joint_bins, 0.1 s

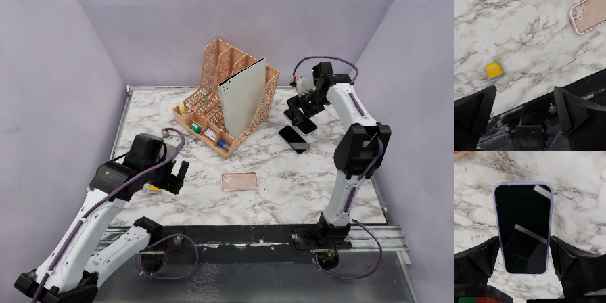R joints 1 119 110 -61 -13 -28, 455 -274 132, 33 23 -91, 52 -85 -2, 75. L joints -25 49 58 -65 0 0, 169 227 194, 50 -24 -83, -44 -90 0, 85. Camera -110 44 851, 49 -1 -87, -1 -100 0

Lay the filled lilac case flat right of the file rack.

124 132 131 128 129 130 102 128 128 128 128 128 128 255
